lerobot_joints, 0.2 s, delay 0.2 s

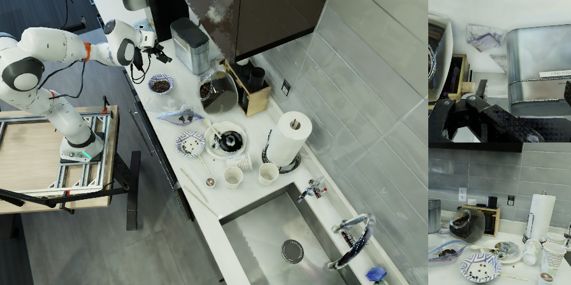R joints 42 -16 -6 -147 -35 168 39, 447 346 248, 55 29 -78, -46 89 1, 88. Camera 625 -707 1307, 2 46 -89, 100 -6 0
{"j1.pos": 41.7, "j2.pos": -15.6, "j3.pos": -6.1, "j4.pos": -147.0, "j5.pos": -34.7, "j6.pos": 168.2, "j7.pos": 39.2, "grip.pos": 100}

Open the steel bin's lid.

{"j1.pos": 47.4, "j2.pos": -9.9, "j3.pos": -10.1, "j4.pos": -143.3, "j5.pos": -45.5, "j6.pos": 174.6, "j7.pos": 45.3, "grip.pos": 100}
